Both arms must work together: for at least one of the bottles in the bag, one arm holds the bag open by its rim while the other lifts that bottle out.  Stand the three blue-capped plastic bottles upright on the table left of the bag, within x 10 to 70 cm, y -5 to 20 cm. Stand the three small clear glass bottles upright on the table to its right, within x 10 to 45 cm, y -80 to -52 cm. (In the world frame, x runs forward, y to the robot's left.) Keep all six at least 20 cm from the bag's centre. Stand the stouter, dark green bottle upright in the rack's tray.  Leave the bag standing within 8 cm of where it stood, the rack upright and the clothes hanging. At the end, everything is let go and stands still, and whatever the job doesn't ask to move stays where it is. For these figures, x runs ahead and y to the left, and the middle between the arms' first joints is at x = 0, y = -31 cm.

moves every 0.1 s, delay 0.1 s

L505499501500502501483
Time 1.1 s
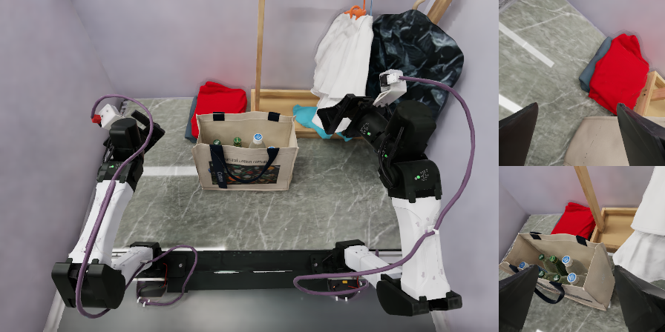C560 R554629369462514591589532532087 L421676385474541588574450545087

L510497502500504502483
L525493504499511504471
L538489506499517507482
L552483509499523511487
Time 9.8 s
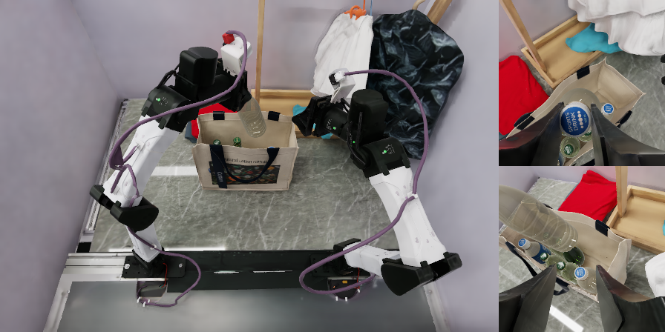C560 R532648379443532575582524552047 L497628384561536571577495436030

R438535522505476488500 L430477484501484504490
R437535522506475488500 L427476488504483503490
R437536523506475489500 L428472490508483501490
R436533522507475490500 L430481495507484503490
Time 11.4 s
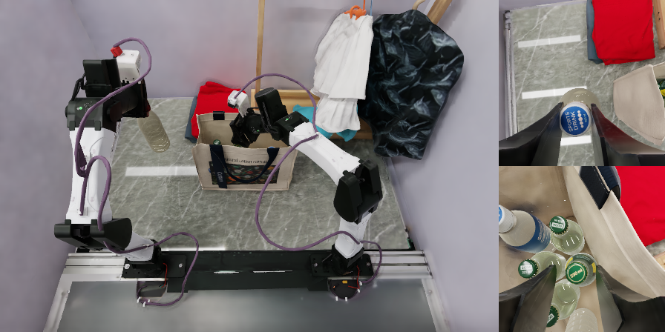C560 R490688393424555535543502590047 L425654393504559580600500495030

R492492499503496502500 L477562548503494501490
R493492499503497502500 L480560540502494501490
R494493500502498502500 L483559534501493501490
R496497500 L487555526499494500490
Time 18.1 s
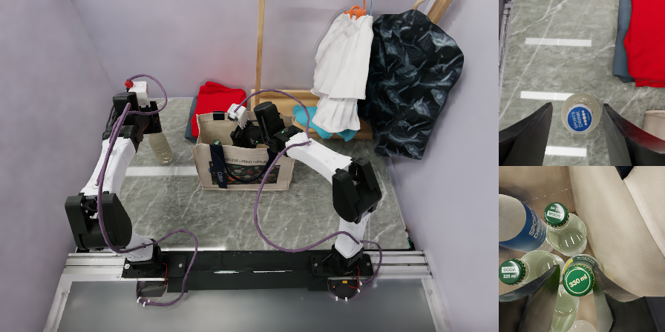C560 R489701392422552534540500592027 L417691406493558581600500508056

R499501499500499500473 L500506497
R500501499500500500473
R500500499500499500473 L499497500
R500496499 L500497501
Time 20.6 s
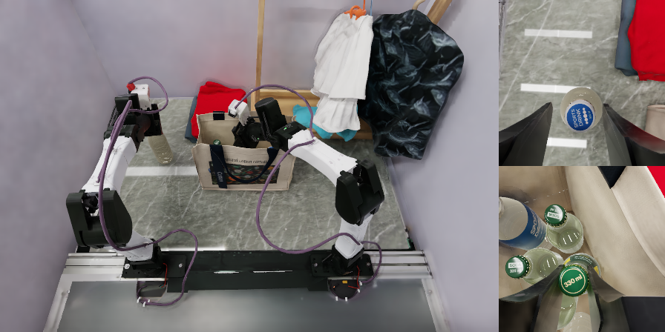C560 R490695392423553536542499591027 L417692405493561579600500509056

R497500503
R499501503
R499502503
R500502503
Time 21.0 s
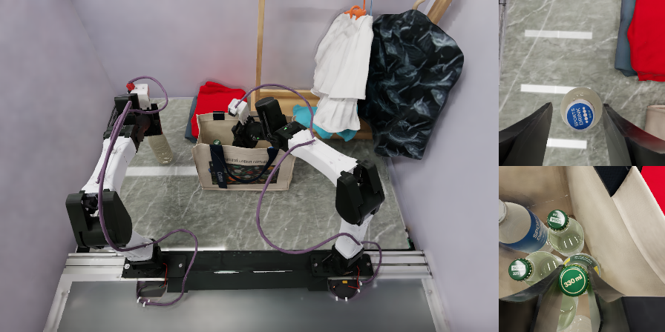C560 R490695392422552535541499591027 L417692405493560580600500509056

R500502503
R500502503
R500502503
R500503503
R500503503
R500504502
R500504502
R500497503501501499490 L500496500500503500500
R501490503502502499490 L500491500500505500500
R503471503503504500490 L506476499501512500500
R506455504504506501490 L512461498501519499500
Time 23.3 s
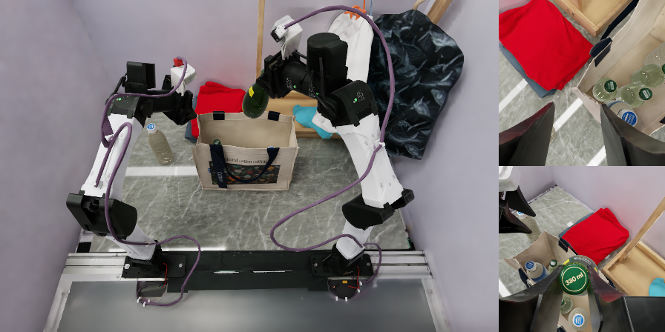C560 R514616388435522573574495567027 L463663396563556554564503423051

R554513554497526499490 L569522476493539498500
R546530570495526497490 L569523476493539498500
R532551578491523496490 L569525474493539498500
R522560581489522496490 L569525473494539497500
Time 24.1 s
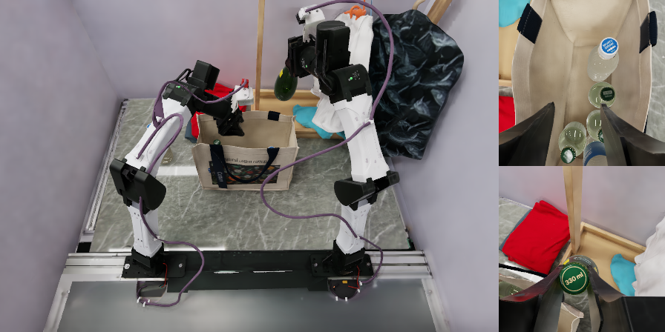C560 R531637421467535588593496537027 L504674387582557501500502400051

R503579555490519500490 L539527471494530495500
R502580553492520500490 L527524474494527495500
R501579550494520501490 L514519477494520496500
R501577548496520502490 L507514481494516496500
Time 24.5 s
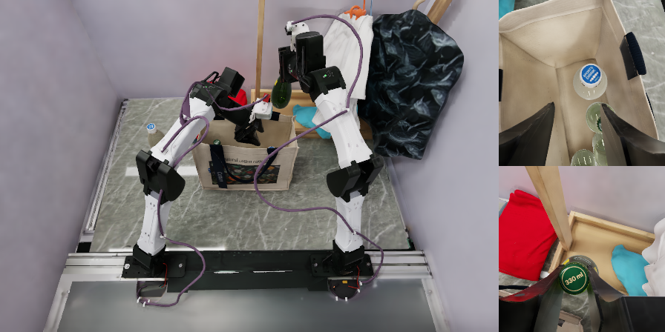C560 R531659436479544587597498525027 L514681384581556483476505403051

R503571542497520502490 L502510482492511497500
R503566535499519502490 L502507484491508497500
R504561524498518501490 L502506486491506497500
R504558515498516500490 L502507487490504498500
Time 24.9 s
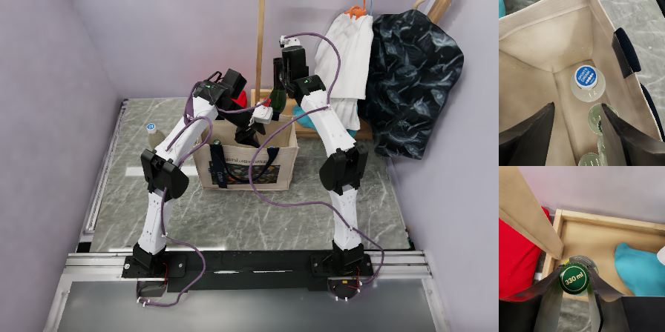C560 R530679447490547588599500512027 L514682382580555479470506405051

R503554507497514500490 L503507487490504498500
R503553502496512499490 L503507487490504498500
R503549499495510498490 L502507489491503499500
R504546497494508497490 L502506492493502499500
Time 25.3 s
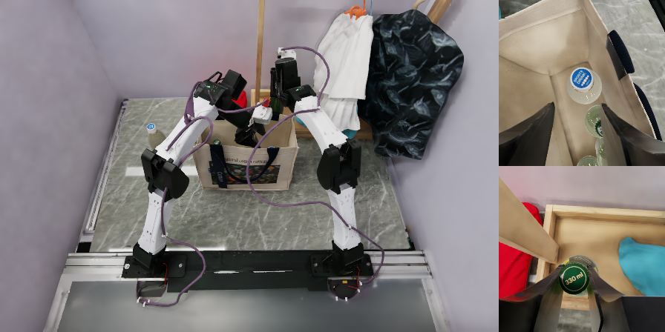C560 R530690449495548587600501505027 L514683381581553474468502405051

R505536497494507497490 L501503495495501499500
R506528496495507497490 L500499497
R507522495496506497490
R507519495497506497490
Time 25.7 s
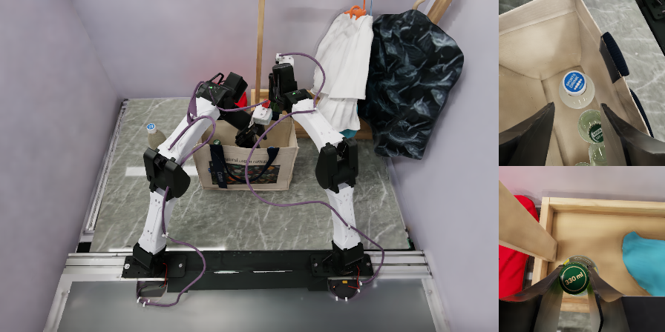C560 R529695449496550586600501505027 L515683379581551471467499406051

R507518495497506497490
R507518494496506497490
R507517493496506497490
R506512494497504498490
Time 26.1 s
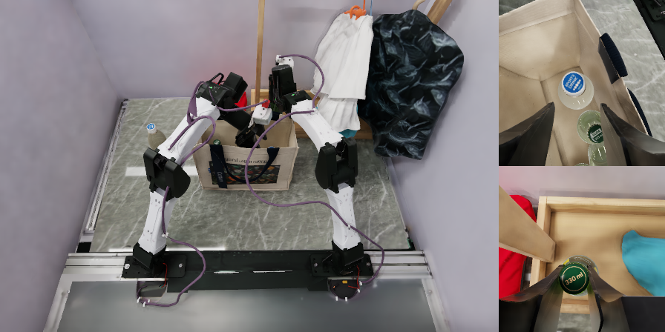C560 R530697449499551586600500502027 L515683379581551471467498406051

R504508496497503498490
R503503497
R502499498
R501499498
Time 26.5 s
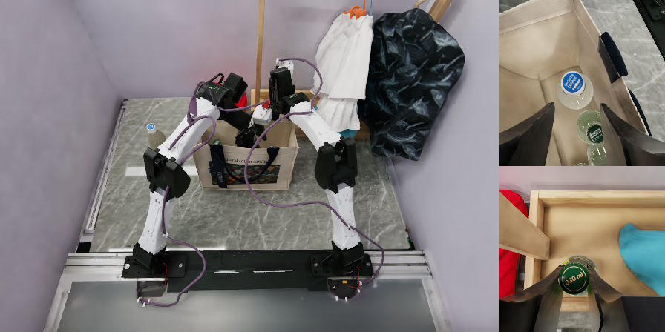C560 R531700448502552586600499499027 L515684379581551471467498406051

hold
hold
hold
hold
hold
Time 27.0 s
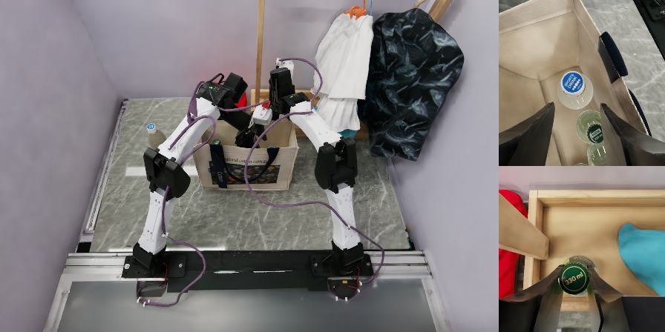C560 R531700448502552585600498499027 L515684379581551471467498406051

hold
hold
hold
hold
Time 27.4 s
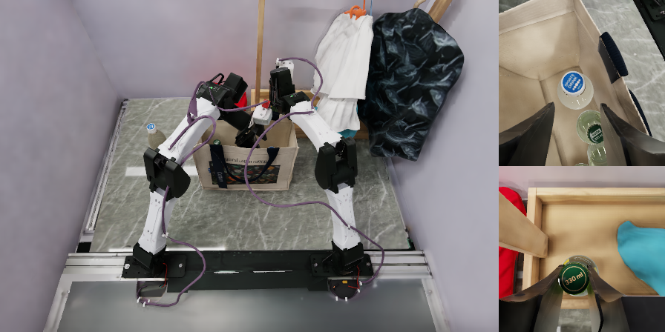C560 R531700448502553585600498499027 L515684379581551471467498406051

hold
L503504500
L507507499
L513514498
L519514496
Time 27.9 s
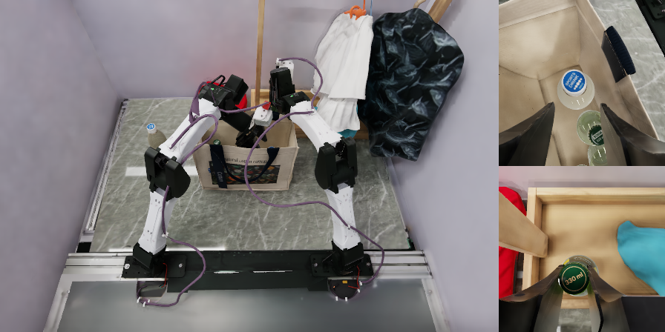C560 R531700448502553585600498499027 L516688379580552470467496406051

L521511495503500499500
L521505496505499498500
L518498499506499497500
L514495500506498497500
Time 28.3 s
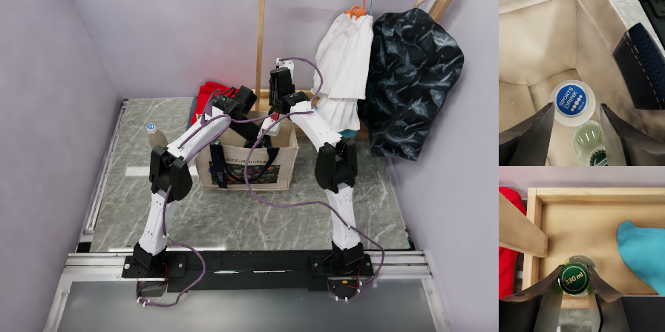C560 R531700448502553585600498499027 L522697377579552468466494406051

L511491500505498497500
L508491499504498498500
R499499501501500501529 L505488500503499498494
R499499501501500501529 L502486500503499499494
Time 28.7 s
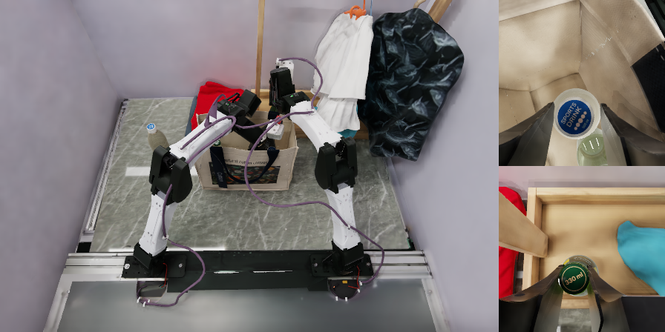C560 R531700448502553585600498499028 L524698377580552469466496406050

R499499501501499501527 L501486500503499499495
R501510496497499499500 L501486499
R503521491492499497500 L501486499
R504523490492499497500 L501486499
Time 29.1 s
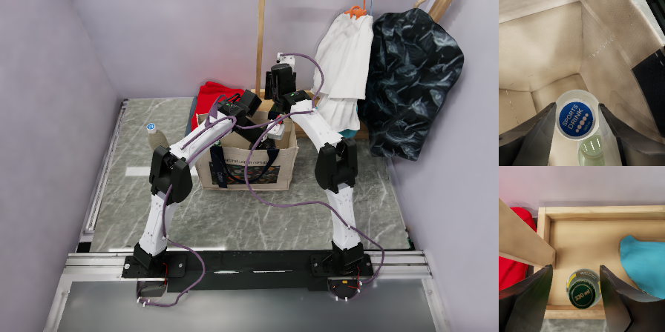C560 R530694451501546589600501499055 L524698377580553470467496406047

R504522490492499497500 L501486499
R504521490492500497500 L501487499502500498460
R503514493494500498500 L501488500501500497460
R502506496497500499500 L501490500501501497460
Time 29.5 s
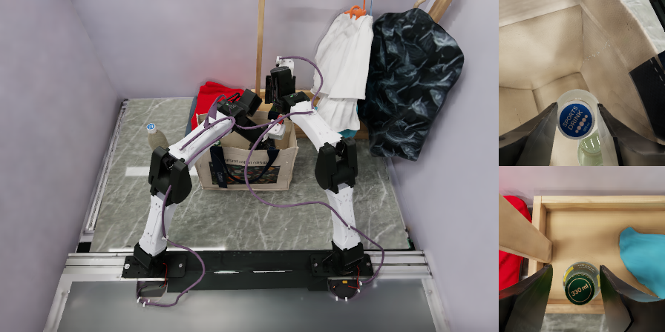C560 R531698448501551586600499499055 L524697377579554471468497405043

R501503499 L501491500501501497460
L501492499500501497460
L501494499500501498461
L501496499500501498463
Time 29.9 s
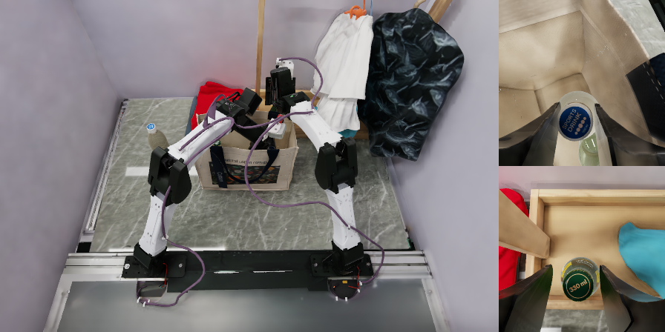C560 R531699448501552585600499499055 L524695377580553472468499405031

L500501500499501499470
L501501501500500499470
L502501501500501499470
L503496501500500498490
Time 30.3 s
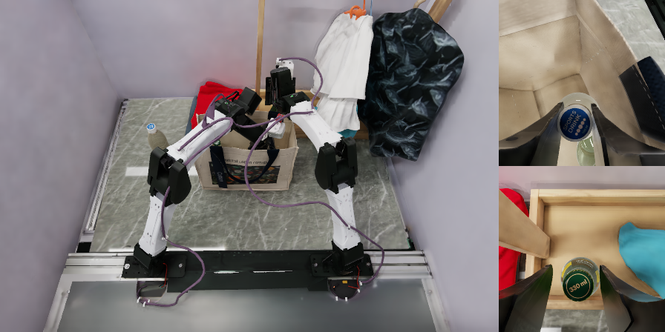C560 R531699448501552585600499499055 L524695376580553471468498405031

L503491501500499498490
L502482503500497498490
L502474505500495498490
L501475505500495498490
L501483503500496498490
L500493500
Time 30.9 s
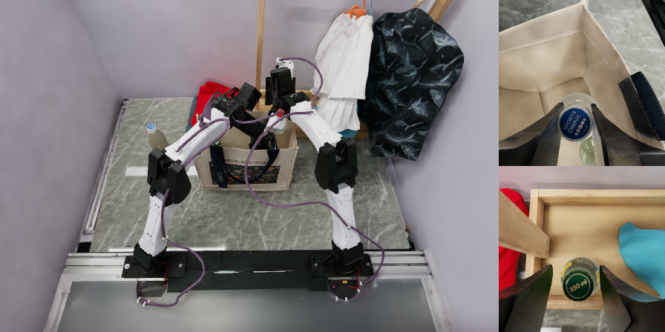C560 R531699448501552585600499499055 L525689377582552474470499405031

L499495500
L499495500
L499495500
L500496500
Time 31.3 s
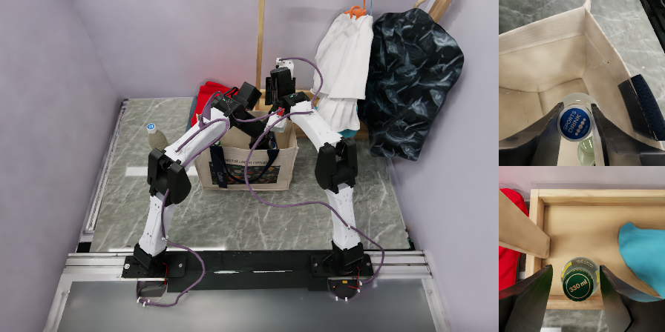C560 R531699448501552585600499499055 L525689377582552474471497404031

L500496500
L500496500
L500498501
hold
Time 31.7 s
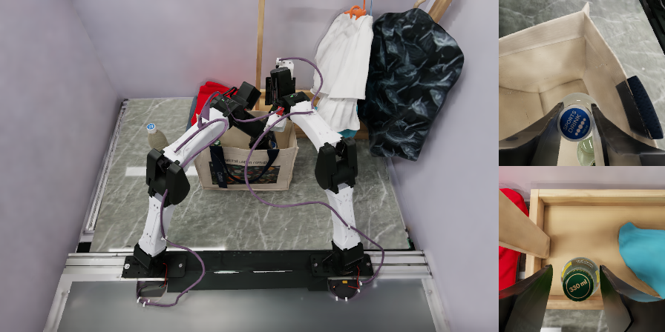C560 R531699448501552585600499499055 L525688377582551475472498404031

hold
L500502501
L500502501
L500502501
L500502501
L500502501
L500502501
L500502501
L499496503500499500490
L498490505500497500490
L493473512501492498490
L488455519502487497490
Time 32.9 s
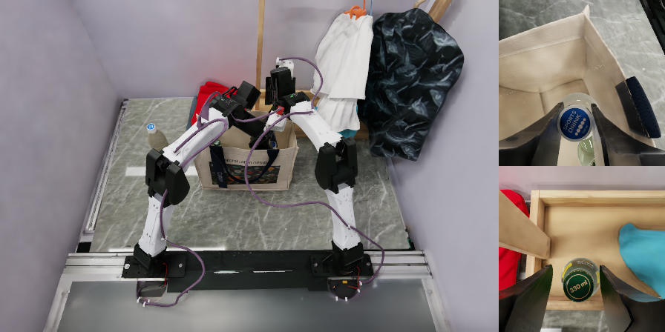C560 R531699448501552585600499499055 L525688377582551476473498404031

L478434525505480494490
L470418527508476493490
R500494500500498500500 L460411521508472493490
R500487500500496500500 L456407517509471493490
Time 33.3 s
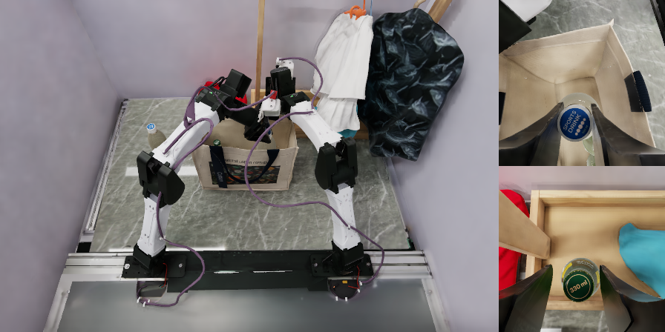C560 R531699448501552585600499499055 L518672384587549494492501400031

R494472494500491500500 L452412510508470493490
R487458488500485500500 L449418507507469494490
R473446474500479501500 L445427503504468494490
R461440459499475501500 L443431501504467494490
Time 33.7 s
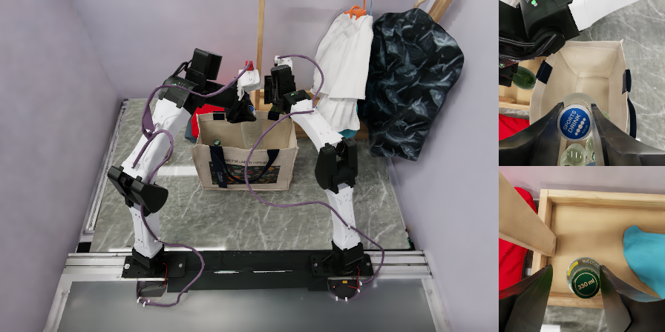C560 R527694447493553585600500509055 L503648385588544520519507402031

R452440446498472501500 L441434498504466493490
R442439438498470502500 L440435496504466492490
R435444432498468503491 L438437494506466491490
R439454431497469502491 L435438494507465490490
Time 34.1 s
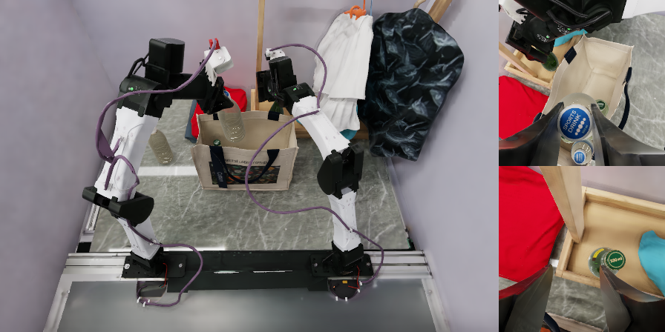C560 R513679433471552580595503532054 L486630381581538545546506412031

R446465431496470501493 L431447494508465491490
R449470431496471500500 L427451495509465492490
R449477428496470499500 L425465498508465496490
R448480425496470499500 L423477502506465499490
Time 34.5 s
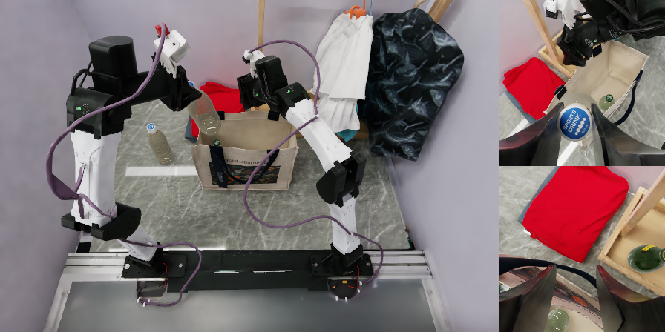C560 R496671416451554568583505556047 L465617374566531569571505430031

R449488427497469499500 L429502508501467502490
R451495431497470499500 L434522513496469504490
R458511449498472498500 L442546517492472504490
R464527464498474497500 L447556523491474503490
